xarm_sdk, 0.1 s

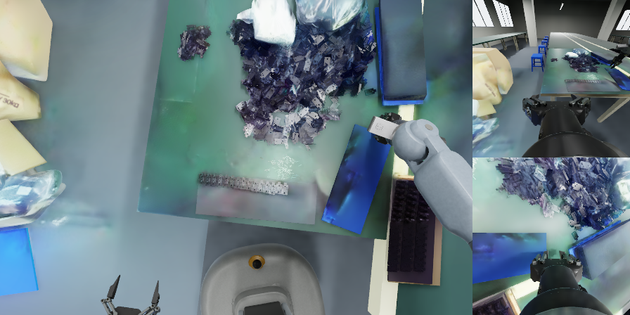R 621 -464 18, 27 -16 -95, 82 -48 31, 37. L 308 313 175, 79 -25 -56, -29 -96 3, 103. Camera 526 9 1080, 6 -1 -100, -17 -99 0
right.set_servo_cartesian([621.1, -463.8, 18.1, 161.9, 0.1, 59.9])
right.set_gripper_position(306)
left.set_servo_cartesian([307.8, 313.1, 174.6, 176.9, -55.9, -14.1])
left.set_gripper_position(850)

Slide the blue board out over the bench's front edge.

right.set_servo_cartesian([619.6, -462.5, 12.3, 162.1, 0.3, 60.2])
right.set_gripper_position(300)
